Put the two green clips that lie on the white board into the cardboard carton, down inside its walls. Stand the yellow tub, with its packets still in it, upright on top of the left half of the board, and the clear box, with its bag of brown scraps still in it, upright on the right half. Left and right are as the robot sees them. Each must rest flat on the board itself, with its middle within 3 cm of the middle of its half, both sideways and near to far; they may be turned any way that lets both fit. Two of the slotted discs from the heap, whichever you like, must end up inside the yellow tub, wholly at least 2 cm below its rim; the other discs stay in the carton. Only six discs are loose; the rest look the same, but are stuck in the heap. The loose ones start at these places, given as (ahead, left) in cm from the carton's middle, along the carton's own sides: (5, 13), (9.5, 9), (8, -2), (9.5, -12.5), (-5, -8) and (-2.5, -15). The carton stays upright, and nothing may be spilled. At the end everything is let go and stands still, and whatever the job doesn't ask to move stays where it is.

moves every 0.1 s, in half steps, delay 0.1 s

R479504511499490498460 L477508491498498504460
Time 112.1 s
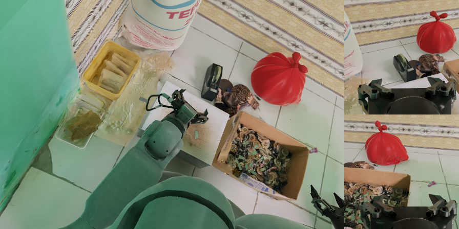C567 R697698259522559578596500473097e612648142 L578695333553556564577501436097e483643213

R458508520495480496460 L454518480496494505460
R442514525492472495460e546484472 L438524474495492508460
R437512528492468495475e555482471 L440522474495492508460e450464492
R436512530492468495486 L442518476494492506467e443462501
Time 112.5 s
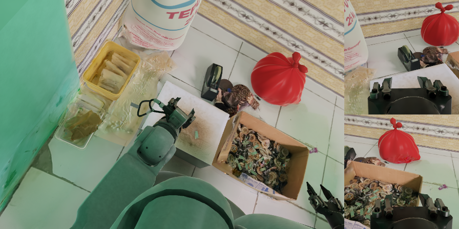C567 R688699263512561578599497488052e617646139 L569700329547560564580502439048e480639209

R436514530492468495495 L444518472495496508480
R437512531494468494500 L442520473495494508493
R439512530494468494500 L440518477495492508500
R436514530493468497500 L440518477494492506500e468464487
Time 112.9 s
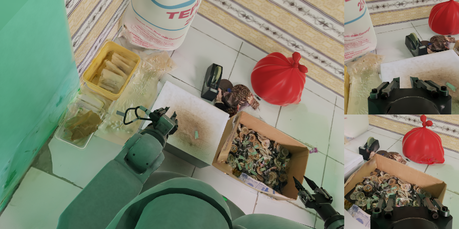C567 R675702269496565576599493511043e626645138 L557704323541565564582504443022e471632206

R439514530492470495500 L440520477496492505500e464462492
R439514530494470494500 L439520475497494507500
R436512530494468494500 L439522472495494508500
R437514528492468495500 L436522475494492509500
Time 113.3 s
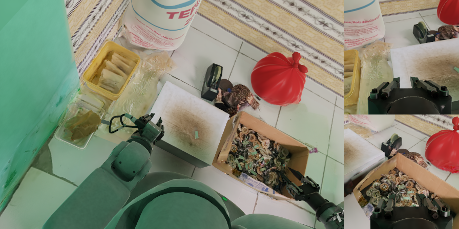C567 R663704275482568571594491533043e635645141 L545709318535569563585506447022e466626203

R437514528492468495500 L439522475495492508500
R436514527492470495500 L438524474495492508500e477468491
R436514527492470495500 L436524475494492509500e475466495
R436514530494468494500 L438524474494494509500
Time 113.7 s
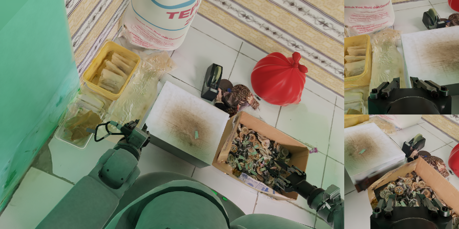C567 R650706281470572562584490553043e644646149 L532713313527573562587509452022e463620199

R437516528494468494500 L438524474495492508500
R436516527493468497500 L436524475495492508500
R436514527493470497500 L438524474494492506500
R435514528492470495500 L436522475495492508500
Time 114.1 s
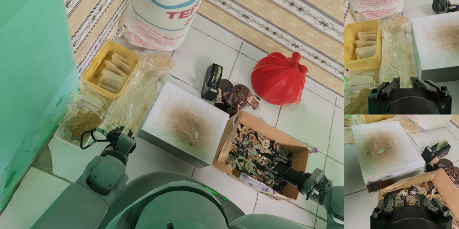C567 R638709287459576550569490571043e651647160 L520718308520577560589512456022e461615197

R433514529492468495500 L437524472494492509500e485474495
R434514531493468497500 L435524473495492508500e484474498
R433514529493470497500 L438522474495494508500
R433516529492470495500 L437526472494492509500
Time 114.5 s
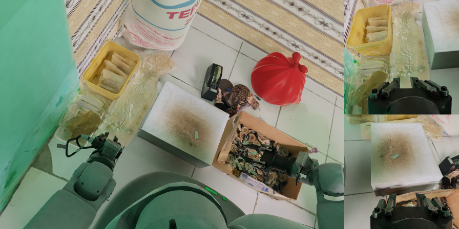C567 R625711293452580536551492585043e655648175 L507723302513580558590515460022e459610195

R431514530494470494500 L436526475495492508500
R433514529495470496500 L439534475496494505500
R432514527493468497500e515484590 L443542475496496505500
R436514530492468495500e518476598 L451546479
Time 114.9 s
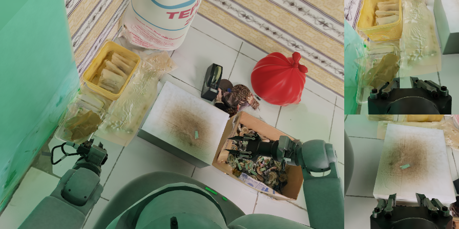C567 R612714299448583522531494595043e655648191 L496729297507582556591518464022e459608193

R439516527491468494500 L460548483
R457512511493482497500 L477532491
R464510514497488499500e507482548 L492512495
R466514514496486498500e512474552
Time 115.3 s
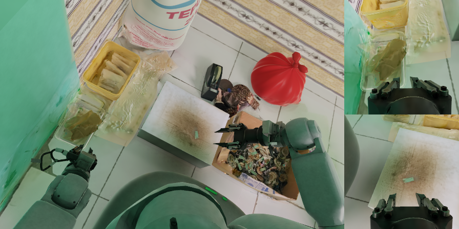C567 R601716304447584510515498599043e655645207 L489736294505583555592518464022e459609194

R469514515497484495500 L504500502
R474510507497490499500 L504500502
R481510507 L504500502
R487510509e513480525
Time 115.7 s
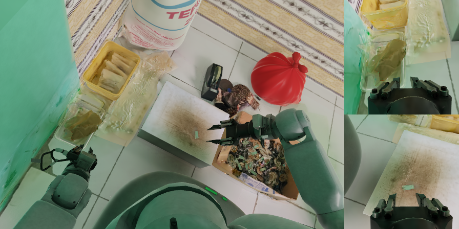C567 R596718306448585504507499600043e656641216 L489736294505583555592518464022e459609194

R485508510e519476526
R498512504500496496500
R494512502
R488506508
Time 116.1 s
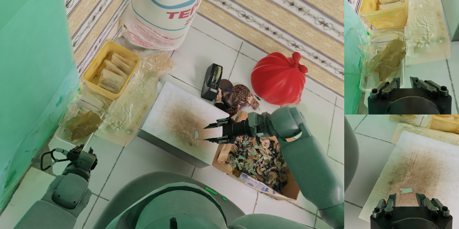C567 R593719308448585504506499600043e657639219 L489736294505583556591518464022e459609194

R487506509e503488519
R492506505e509484518
R502506499
R505504497
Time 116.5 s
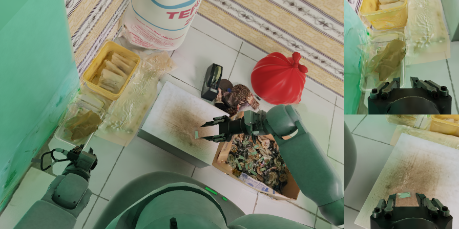C567 R591720309448585504505499600043e658637222 L489736294505583556591518464022e459609194

R506502501
hold
hold
hold
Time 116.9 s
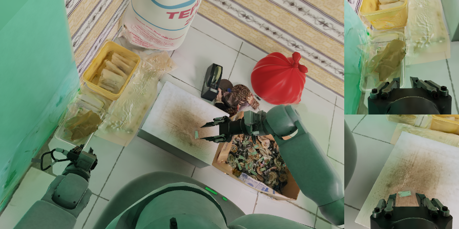C567 R591720309448585504505499600043e658637222 L489736294505583556591518464022e459609194

hold
R497506499499496498500
R496510500499494498500
R493510500
R493512500500496500500
R493514500500494500500e504488517
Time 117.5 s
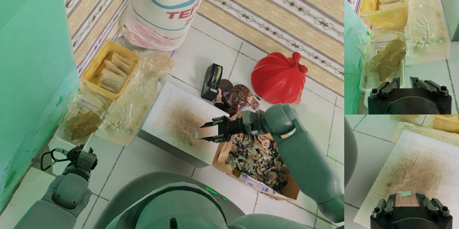C567 R591722309449586502503500600043e657636224 L489736294505583556591518464022e459609194

R493512500e505486518
R499514498
R498516497
R496512498
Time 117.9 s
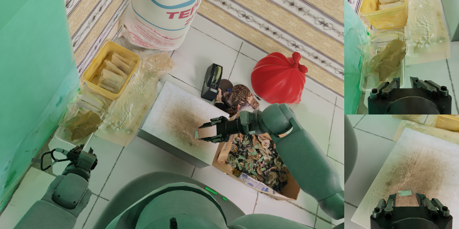C567 R591725309449586501501499600043e657635226 L489736294505583556591518464022e459609194

R493512497
R493512497
R496512498e501494509
R496512498e502492511
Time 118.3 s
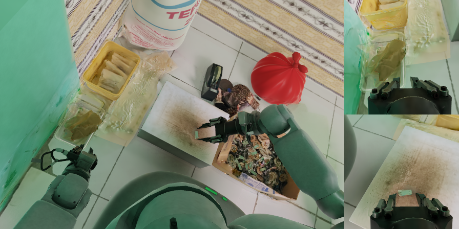C567 R590727309448586501501499600043e656635226 L489736294505583556591518464022e459609194

R500500500
R500500500
hold
hold
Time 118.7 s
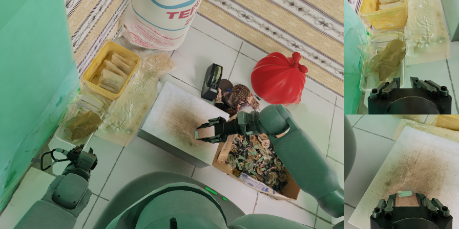C567 R590727309448586501501500600043e657634227 L489736294505583556591518464022e459609194

R499502498500500500495
R499504498500500500495
R500504500500500500489
R500504500500500500491
R500502500500500500488
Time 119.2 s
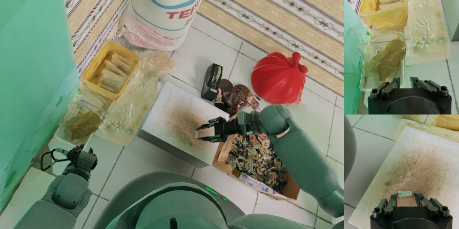C567 R590727309448586501500499600034e657634227 L489736294505583556591518464022e459609194

R500502500500500500492
R499502498500500500495
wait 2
R500502500500500500506
hold
R499496498
R499492498
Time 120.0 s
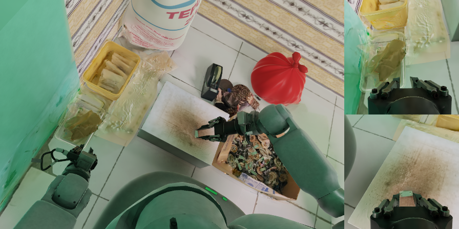C567 R590727309448586501500499600029e657634227 L489736294505583556591518464022e459609194

R509474499
R521458499
R537454505
R547458506e542472495
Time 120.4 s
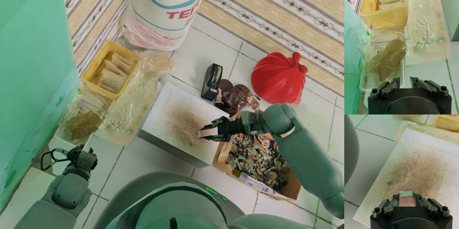C567 R592722309449586500500500600029e660633226 L489736294505583556591518464022e459609194

R533474503e529478498
R514490500
R497498495
R496498498
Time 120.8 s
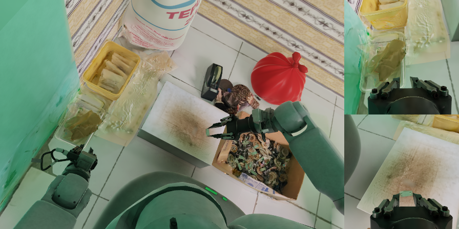C567 R598718309449586501501499600029e665629226 L489736294505583556591518464022e459609194

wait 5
R527498497501508502500 L498520508
R552498495499516503500 L496540517500504500500
R575500495498522501500 L499544520
R576498496500524500500 L496540517
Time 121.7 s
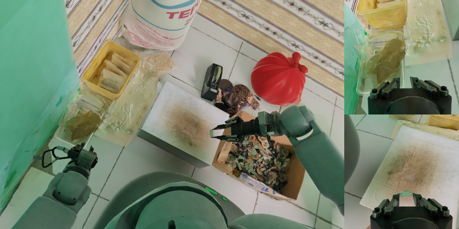C567 R604718308447585504508500600029e668630221 L489741297506583556591518463022e459613197

R575498495501522502500 L501534516
R575498495501522502500 L499532517
R576498496500522500500 L499518510500502500478
R575498495500522500500 L499506503500502500478
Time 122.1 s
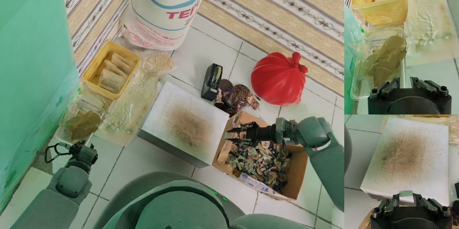C567 R618718307448584513523500597029e674629212 L489747300507583556591518462017e461618201

R573498496501522502500 L499502498500500500488
R574498493501522502500
R572510494501522502500
R569520493500522500500
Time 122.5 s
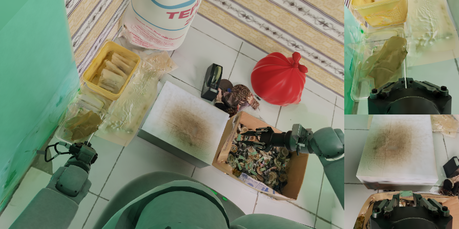C567 R632718306449584521538500593029e678628204 L489747301507583556591518462002e460618202

R558540491498520501500 L502488496
R550552492498518501500e484522482 L504476495
R537564491498514501500e476528492 L508454495
R523566495501510502500 L512440497
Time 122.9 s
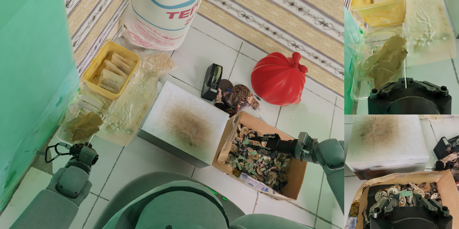C567 R643727303452583527549501587029e677631199 L490745299507583555591518461002e460616200

R518566498500508500500 L509458499
R517570494498510501500 L502482503
R516566495498508501500 L497496502
R513566491498508501500 L497498502
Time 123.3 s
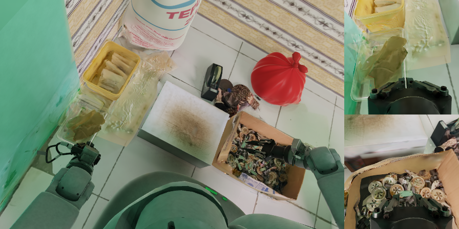C567 R647740302453583530554501584029e672635200 L492739299507583556591518461002e459613198

R508538497500506500517 L497498502
R501514497498502501517 L497498502
R500498504500500500513
R502498506
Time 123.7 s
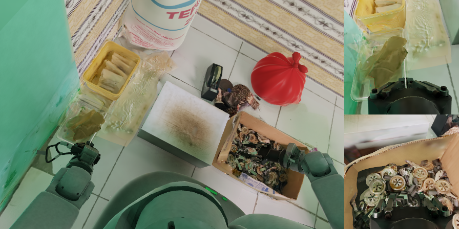C567 R648747301453583531557502582043e670637202 L491738299507583556591518462002e459613198

R500498504
R500498504
R500498504
R500498504
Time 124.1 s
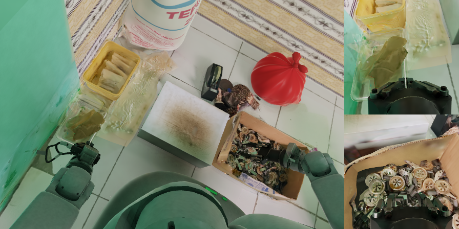C567 R648746301453583531557501582045e670637202 L491738299507583556591518462002e459613198

hold
R495484515
R489470531
R482466545
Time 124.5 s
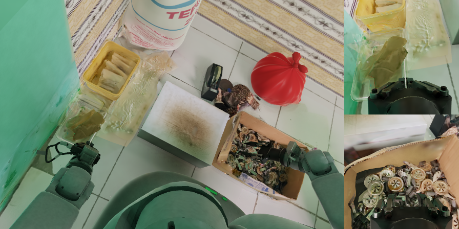C567 R648745303454583531557502582045e670636203 L491738299507583556591518462002e459613198

R479476542
R483486532
R492494517
R493500514
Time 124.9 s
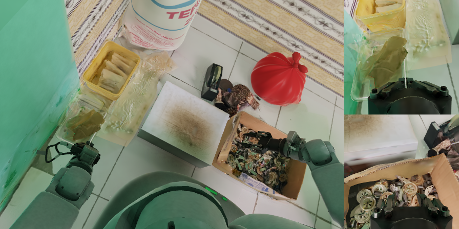C567 R645740311453583532557501582045e669636208 L491738299507583556591518462002e459613198

R493506512
R491506513
R493506512
R493504512
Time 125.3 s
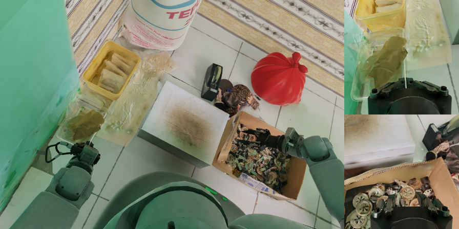C567 R644740314453583531557501582045e667636211 L491738299507583556591518462002e459613198

R494504513
R493504512
R496502505
hold
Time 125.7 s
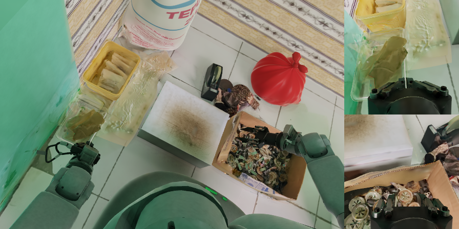C567 R642741316453583531557501582045e666636214 L491738299507583556591518462002e459612198

hold
hold
L506466498
L509434496
L529410500
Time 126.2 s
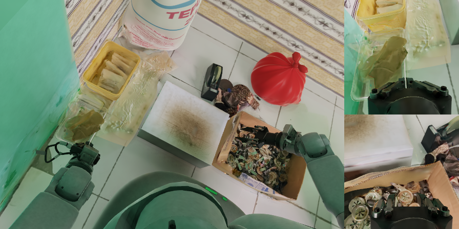C567 R642741317453583531557501582045e665636214 L491734298506583555591518462002e458610197

L542402502
L557416504501502497498
L564438507
L572460508
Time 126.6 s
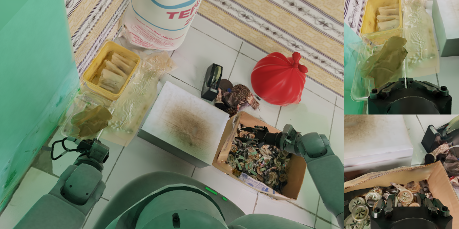C567 R642741316453583531557501582045e665636214 L499718298506584555590519462002e457603193

L577476505502504499498e501522516
L579486508e499530524
L581494507
L581496507
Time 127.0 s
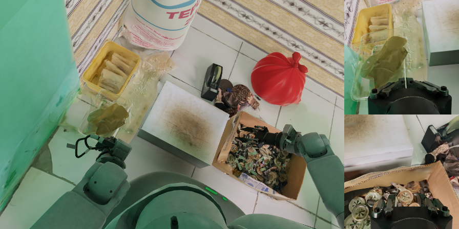C567 R642741316453583531557501582045e665636214 L512714299506583555590519461002e458608195

L579496508e511546528
L579496508e507544536
L581496507501504497498
L581498505
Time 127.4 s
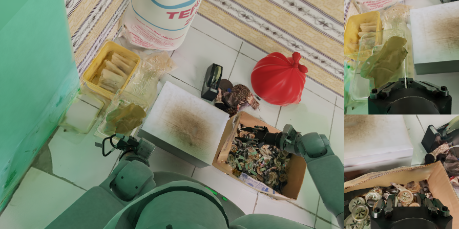C567 R642741316453583531557501582045e665636214 L527713300506583555590519461002e461618200

L577498505
L577498505e517546544
L576500503e500542574
L578500502502506499498
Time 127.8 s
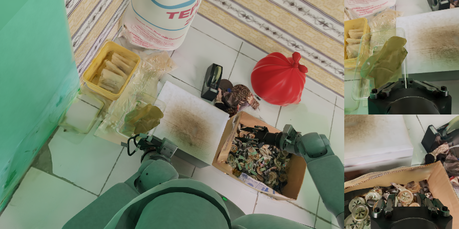C567 R642741316453583531557501582045e665636214 L542713301507583555590518461002e467628206

L579500501
L574502500e520544575
L575500502e525544576
L576500503
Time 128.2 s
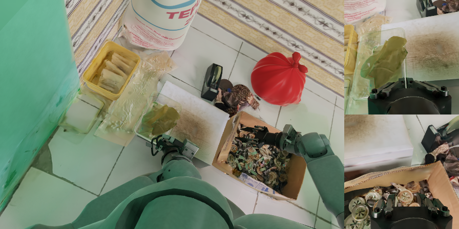C567 R642741316453583531557501582045e665636214 L556713301508583555589519459002e471637219

L578502500
L576504496e546540553
L574502497500504500498e545536559
L575500502
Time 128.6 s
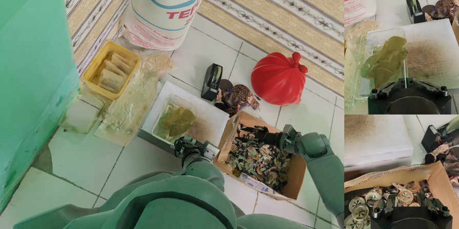C567 R642741316453583531557501582045e665636214 L571713301509583555589518458002e480645228

L575502499
L574504497e560528538
L573504498e558526546
L574502500
